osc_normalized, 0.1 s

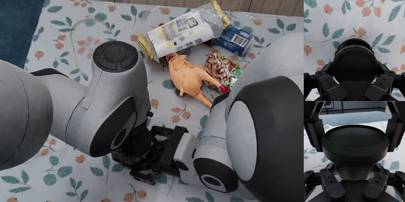R 407 3 27, 31 86 -40, 94 -34 -1, 69. L 405 -6 84, -2 -4 -100, 94 -34 0, 81. Camera 87 -67 886, 47 3 -88, 6 -100 0

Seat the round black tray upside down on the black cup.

[0.000, 0.000, 0.000, 0.000, 0.000, 0.000, 0.31, -0.017, -0.052, 0.035, -0.073, 0.025, 0.001, 0.03]
